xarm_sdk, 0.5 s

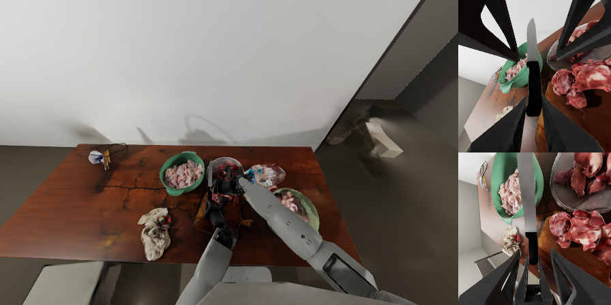R 497 133 202, 23 63 -74, 11 -77 -63, 54. L 444 167 159, 83 42 -36, 11 -77 -63, 26. Base. Camera 160 59 922, 63 1 -77, 0 -100 -1
right.set_servo_cartesian([496.7, 133.3, 201.7, -139.8, -14.0, -3.8])
right.set_gripper_position(512)
left.set_servo_cartesian([444.1, 166.6, 159.1, -119.9, -43.6, -41.9])
left.set_gripper_position(249)
base.move(0.0, 0.0, 0.0)

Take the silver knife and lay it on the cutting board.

right.set_servo_cartesian([505.1, 166.1, 180.3, -139.8, -14.3, -2.9])
right.set_gripper_position(500)
left.set_servo_cartesian([444.1, 166.6, 159.1, -120.0, -43.6, -41.8])
left.set_gripper_position(148)
